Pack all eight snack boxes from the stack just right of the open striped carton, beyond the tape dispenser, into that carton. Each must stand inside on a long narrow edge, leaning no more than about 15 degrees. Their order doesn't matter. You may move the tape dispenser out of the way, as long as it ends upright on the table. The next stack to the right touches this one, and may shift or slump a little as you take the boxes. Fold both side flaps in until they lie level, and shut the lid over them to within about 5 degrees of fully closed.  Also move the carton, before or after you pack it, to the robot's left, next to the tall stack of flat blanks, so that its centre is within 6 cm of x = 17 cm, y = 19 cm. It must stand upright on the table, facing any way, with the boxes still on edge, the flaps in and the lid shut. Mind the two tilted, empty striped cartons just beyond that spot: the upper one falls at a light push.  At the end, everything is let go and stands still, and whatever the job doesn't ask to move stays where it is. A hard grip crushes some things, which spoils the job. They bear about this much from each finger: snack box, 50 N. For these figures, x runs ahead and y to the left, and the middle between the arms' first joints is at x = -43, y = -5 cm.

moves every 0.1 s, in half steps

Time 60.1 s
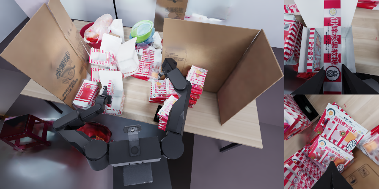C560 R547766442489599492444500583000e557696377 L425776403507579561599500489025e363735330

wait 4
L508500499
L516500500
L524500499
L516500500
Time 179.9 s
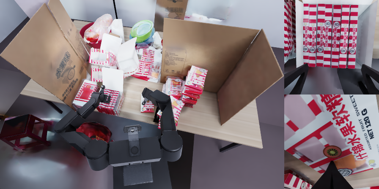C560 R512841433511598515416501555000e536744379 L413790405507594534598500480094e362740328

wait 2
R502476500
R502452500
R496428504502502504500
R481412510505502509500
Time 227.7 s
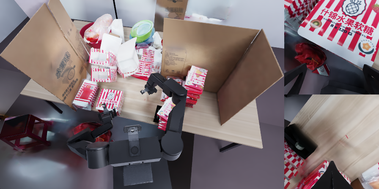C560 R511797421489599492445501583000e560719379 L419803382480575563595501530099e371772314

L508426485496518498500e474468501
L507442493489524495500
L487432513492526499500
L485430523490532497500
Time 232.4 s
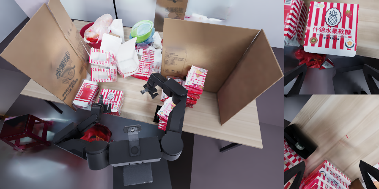C560 R511797421489599492445501583099e561719379 L417782384504585553600500492099e358751312

done
